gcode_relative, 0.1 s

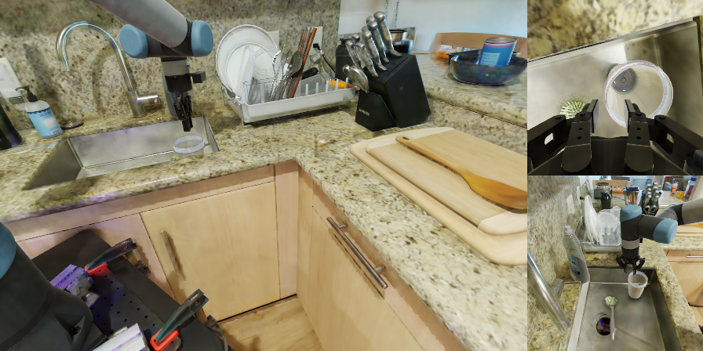R 565 295 199, -8 -7 -99, -77 -63 10, 30. Camera 64 -405 509, 66 52 -54, 59 -81 -6

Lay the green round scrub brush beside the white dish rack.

G91 G1 X0.0 Y0.0 Z0.0 A0.0 B0.0 C0.0 S29.7
